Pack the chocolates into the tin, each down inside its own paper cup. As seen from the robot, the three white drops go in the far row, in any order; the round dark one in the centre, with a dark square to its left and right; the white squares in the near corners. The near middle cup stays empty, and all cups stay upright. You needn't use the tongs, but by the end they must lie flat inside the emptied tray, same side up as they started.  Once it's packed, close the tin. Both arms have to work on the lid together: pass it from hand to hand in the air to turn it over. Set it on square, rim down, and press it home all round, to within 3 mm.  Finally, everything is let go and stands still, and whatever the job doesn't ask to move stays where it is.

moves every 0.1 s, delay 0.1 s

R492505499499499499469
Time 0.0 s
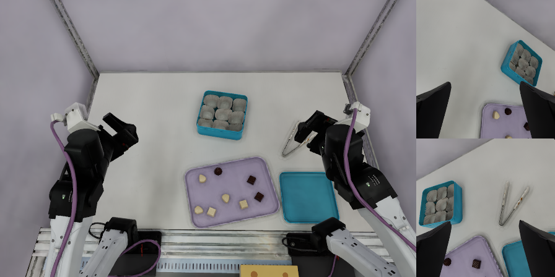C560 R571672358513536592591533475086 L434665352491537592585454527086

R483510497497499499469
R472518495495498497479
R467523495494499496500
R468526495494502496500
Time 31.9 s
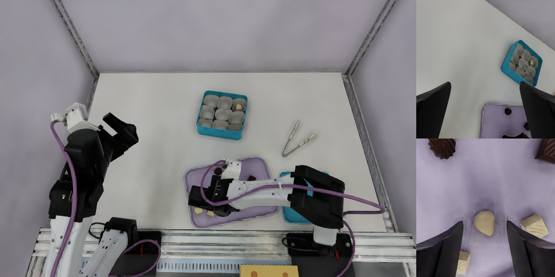C560 R509738331513580558597500478055 L434665352491537592585454527086

R500501500499500500460
R500501500499500500460
R500501500500500500470
R500500500500500500490
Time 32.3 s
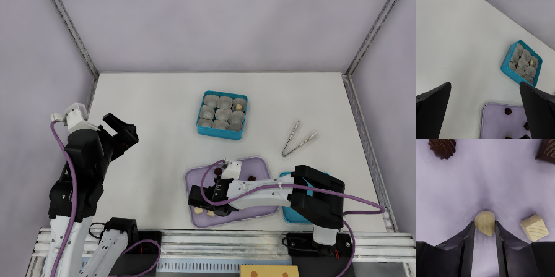C560 R509738331513580558598500478024 L434665352491537592585454527086

R500501499500500500490
R500500499500500500490
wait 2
R500491500
R500481501
R501466517500498501490
R499452533501495502490
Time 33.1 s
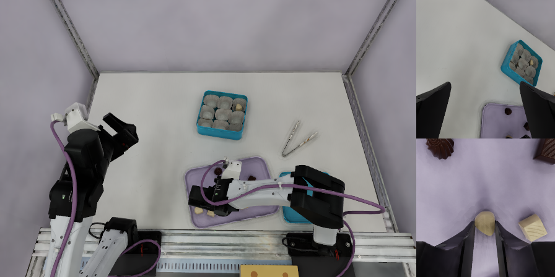C560 R510738331515580558598498478024 L434665352491537592585454527086

R497451546502493504490
R496458550503491504490
R495470546502489503490
R491479534502490503490
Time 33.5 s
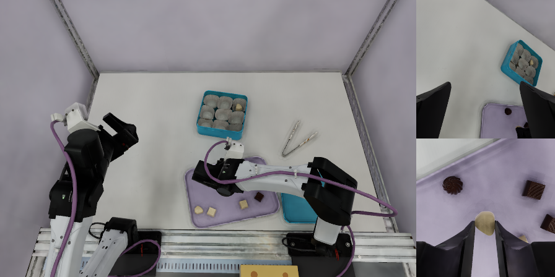C560 R513729344514580558598497480024 L434665352491537592585454527086

R487478536503489504490
R485477540503489505490
R485476547504489505490
R486478541504491505490
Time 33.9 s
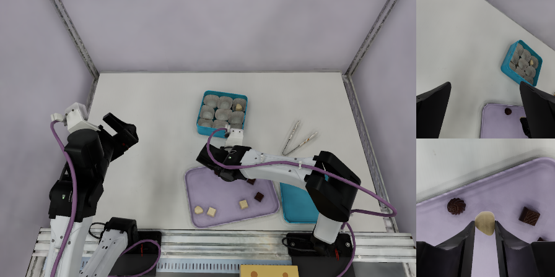C560 R514726354510580559599496488024 L434665352491537592585454527086

R487481542504491504490
R486482541503489504490
R485480548504489505490
R486480542504491505490
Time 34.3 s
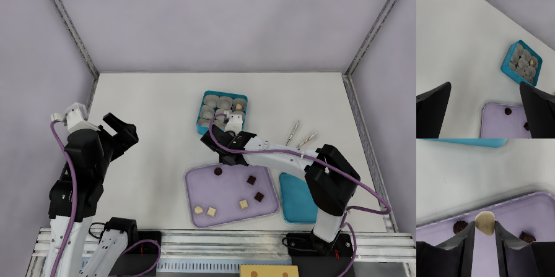C560 R514723365506580559600496494024 L434665352491537592585454527086

R487479543505491505490
R486478543504489505490
R485477548505488505490
R486478542505490505490
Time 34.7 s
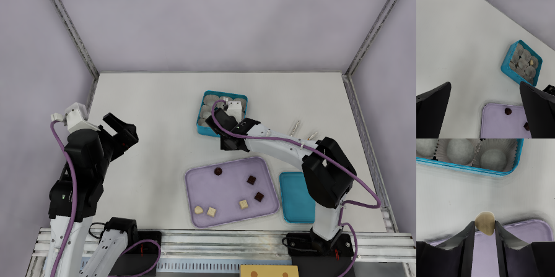C560 R514721377502580560600497501024 L434665352491537592585454527086

R489479544505491505490
R487479545505490505490
R486478551505489505490
R486480541505490505490
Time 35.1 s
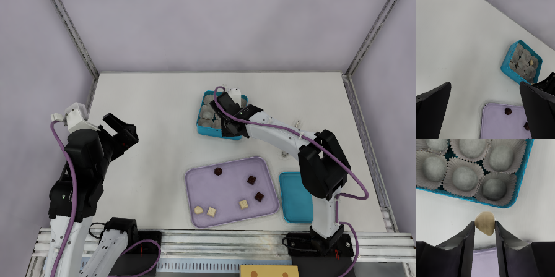C560 R514719389498580560600497507024 L434665352491537592585454527086

R490482543505491504490
R490484543505490504490
R489483551506490504490
R489485540505491504490
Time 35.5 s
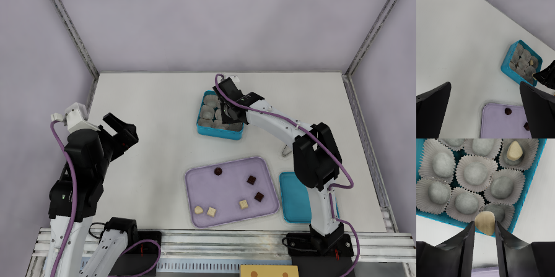C560 R514718401493579561599498514024 L434665352491537592585454527086

R493487541504491504490
R493488542504490504490
R491487544505490504490
R492491542505491503490
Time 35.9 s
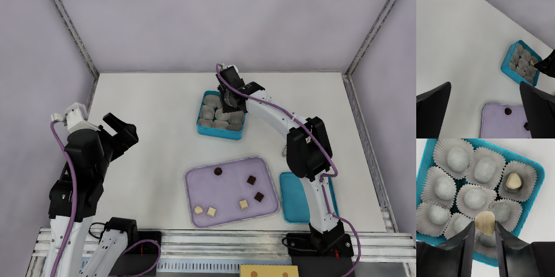C560 R513718414488578562598499520024 L434665352491537592585454527086

R492493535504491503490
R491492529504492503490
R490490523504493503490
R490490518503494503490
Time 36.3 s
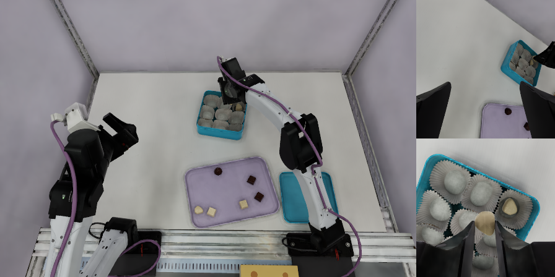C560 R514720424485577562597498526024 L434665352491537592585454527086

R490490516504496504490
R491491515504497504490
R492492514503498504490
R491491515504498504490
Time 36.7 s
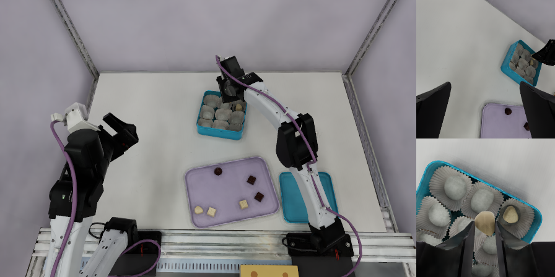C560 R513722427484578561596498528024 L434665352491537592585454527086

R491490514504498504490
R492491512504499504490
R492489511504499504490
R493487510504499505490
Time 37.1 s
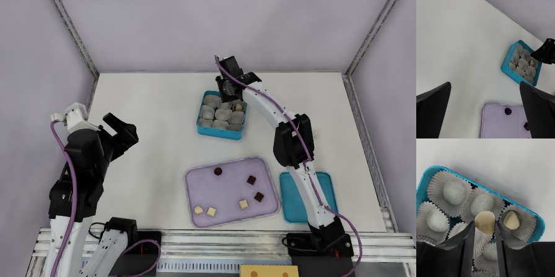C560 R512724428484578561596498529024 L434665352491537592585454527086

R493485509504499505490
R494484508505499505490
R493483508505499505490
R493483508505499504490
R493484508505499504490
R493484508505499504490
R493484508505499505490
R493484508505499505490
R493484508505499505490
R493484508505499504490
R493483508505499505490
R493484508505499504490
R493484508505499504490
R494484508505499504490
